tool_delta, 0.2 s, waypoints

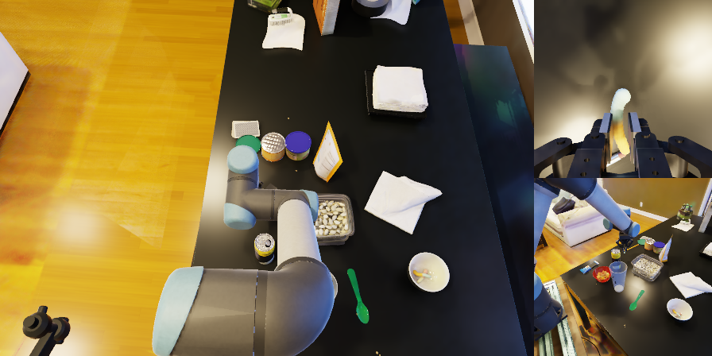R -61 1053 446, -1 100 0, -65 0 -76, 12. Camera 1116, 0 89 46, 100 0 0

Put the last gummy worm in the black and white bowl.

R561473458500500521488
